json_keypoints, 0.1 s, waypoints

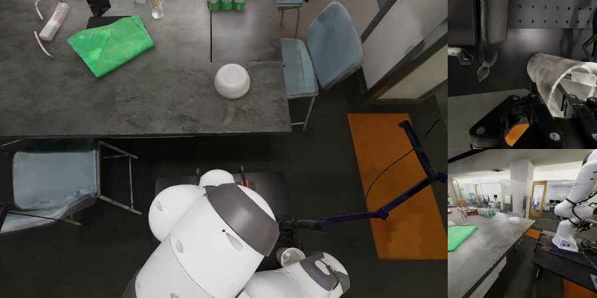R -207 -250 14, 23 0 -97, 97 -3 23, 30. Camera -14 -14 903, 31 -2 -95, -6 -100 0
{"arm": {"points": [-234.7, -249.8, 130.8, -231.4, -249.6, 8.3, -183.2, -251.0, 19.7]}}

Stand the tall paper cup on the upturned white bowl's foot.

{"arm": {"points": [-233.2, -250.7, 125.8, -215.1, -251.6, 6.8, -195.7, -252.3, 11.5]}}
